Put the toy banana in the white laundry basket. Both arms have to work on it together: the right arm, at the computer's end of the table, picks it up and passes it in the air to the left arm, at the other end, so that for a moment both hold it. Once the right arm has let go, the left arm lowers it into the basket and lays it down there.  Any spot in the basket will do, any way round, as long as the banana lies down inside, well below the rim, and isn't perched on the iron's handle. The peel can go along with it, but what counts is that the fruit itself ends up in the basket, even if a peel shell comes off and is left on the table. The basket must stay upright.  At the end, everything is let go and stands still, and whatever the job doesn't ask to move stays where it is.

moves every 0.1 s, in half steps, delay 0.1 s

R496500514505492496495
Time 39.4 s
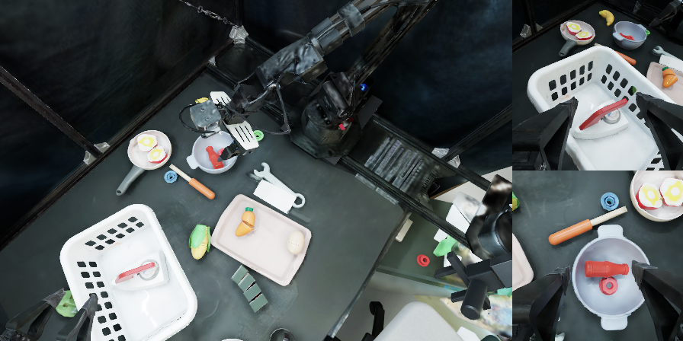C567 R472648329441578477450488586060 L423630253522536590596477485059

R494502528511482491495
R483498555514476489500
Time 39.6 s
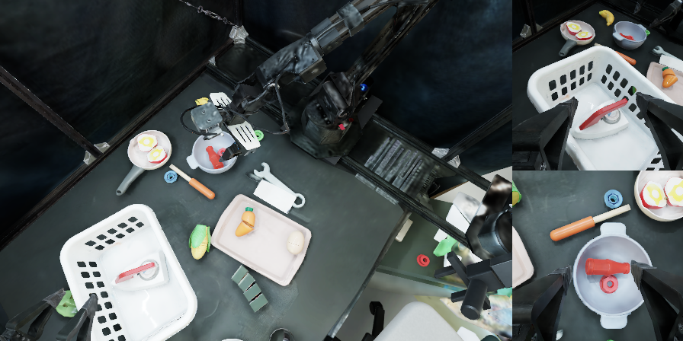C567 R473650331446581476443486581056 L423630253522536590596477485059

R473492568514474486500
R469492577516472485500
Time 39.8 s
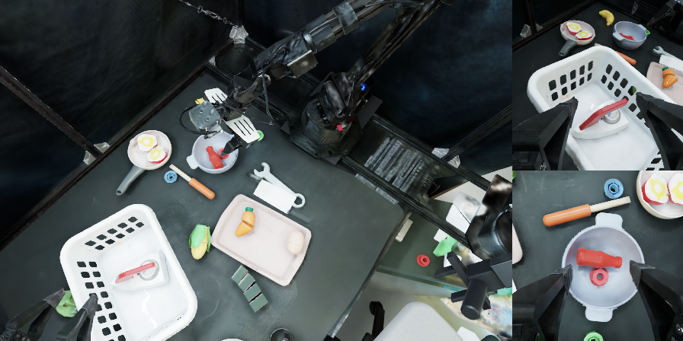C567 R472651336453584475435485574056 L423630253522536590596477485059

R469492577516470485500
R472494577516470485500
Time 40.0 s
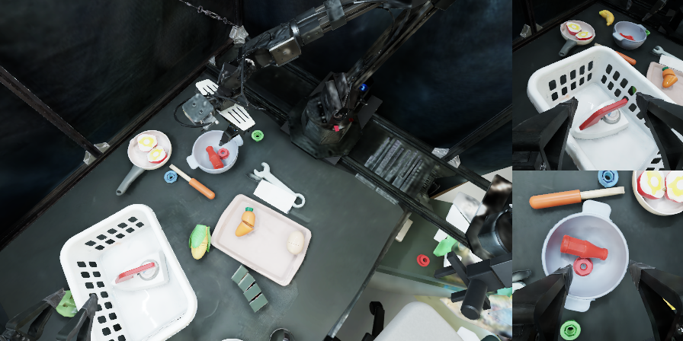C567 R471651341458587475428485568056 L423630253522536590596477485059

R472494580517470486500
R472498582519468485500
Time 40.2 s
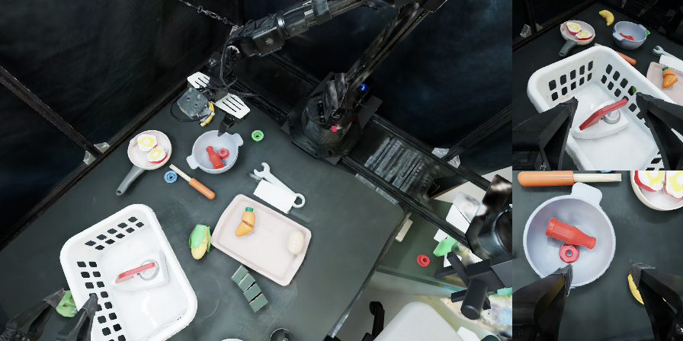C567 R469652349468591476419486557056 L423630253522536590596477485059

R472500582519466485500
R479496556514480491500
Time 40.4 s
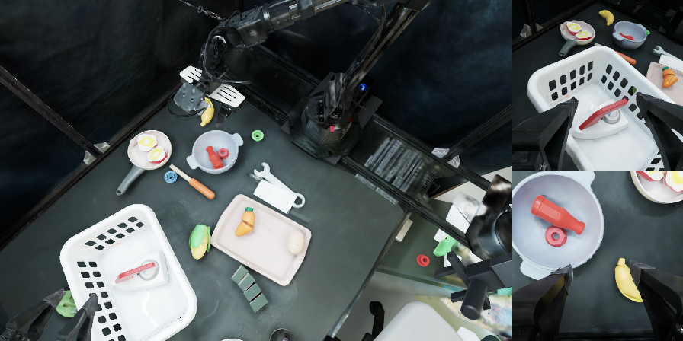C567 R467652354473594477414488549056 L423630253522536590596477485059

R481498552512480493500
R481500549516474492500
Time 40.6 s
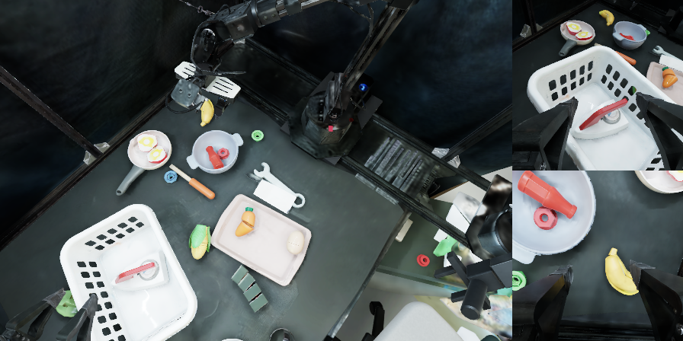C567 R466653359480596480409489541056 L423630253522536590596477485059

R483498542512480493500
R485498538512480493500
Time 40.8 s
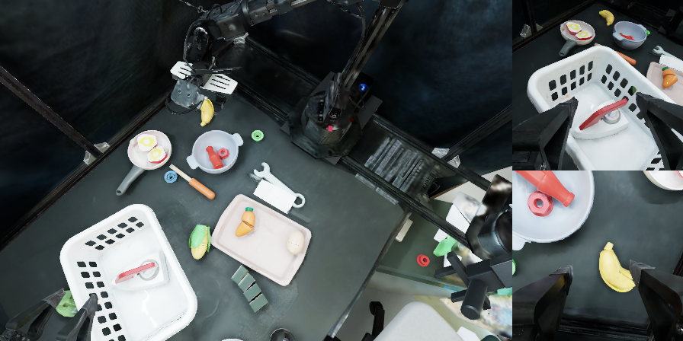C567 R465654362484597482407491535056 L423630253522537590596477485059

R485500538513478494500
R485502535513478494500
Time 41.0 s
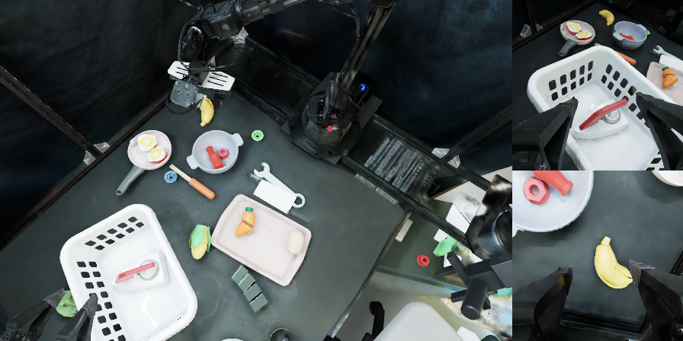C567 R464655364488598484404493529056 L423630253522537590596477485059

R490498526509486495500
R491496523509486495500
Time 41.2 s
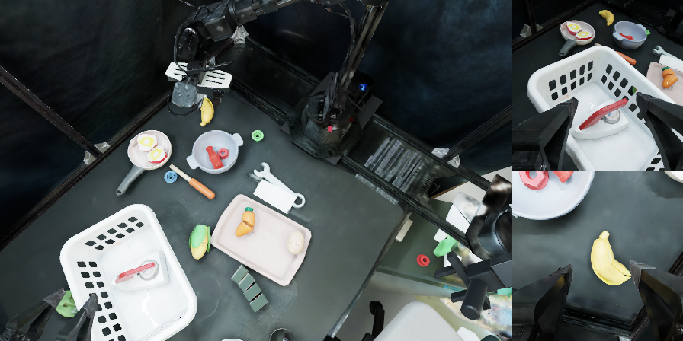C567 R464657366491599487403494522056 L423630253522537590596477485059

R492498522512484496500
R491500520512482496500
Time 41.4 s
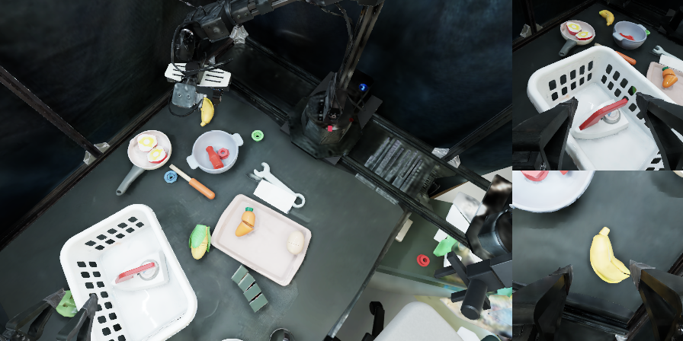C567 R464658368495599489402497517056 L423630253522537590596477485059

R490496516510482497500
R490498510512478496500
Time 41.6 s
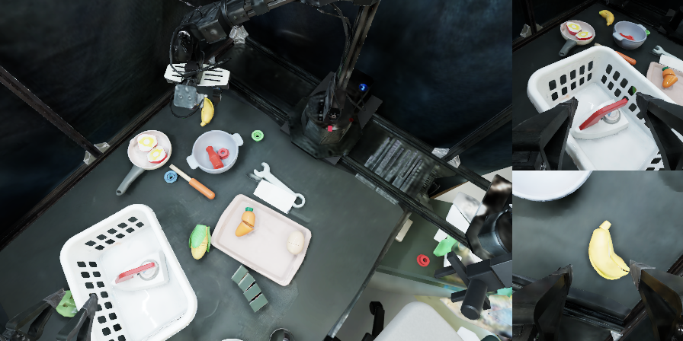C567 R464659370497600492401498514056 L423630253522537590596477485059

R489500506513476494500
R491496502509482495500
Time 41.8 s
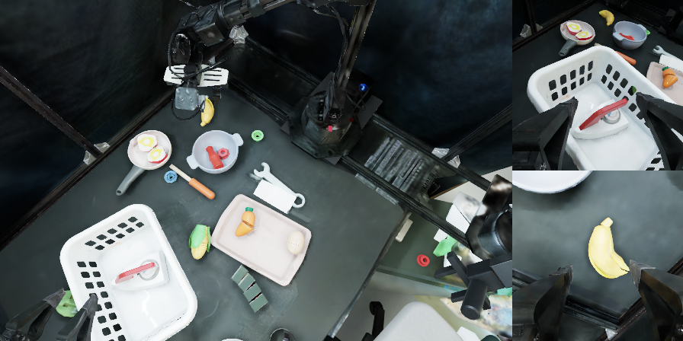C567 R464660370500600495400500508056 L423630253522537590596477485059

R491492502504490499500
R491488502
